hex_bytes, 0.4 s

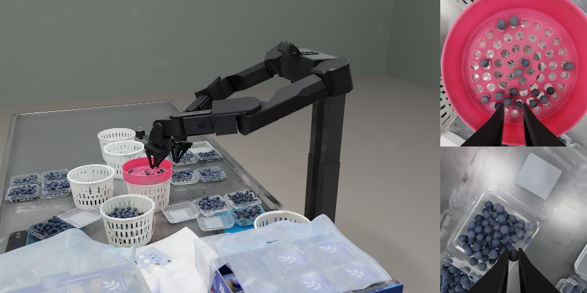R -192 773 1946, -20 95 -23, -75 0 66, 11. L -245 677 1654, -27 95 16, 50 0 87, 21. Camera 858, 0 34 94, 100 0 0

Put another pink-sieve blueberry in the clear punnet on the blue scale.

8067D78FC80F7F17E4E4C7DC7FB9158028007FEC6F
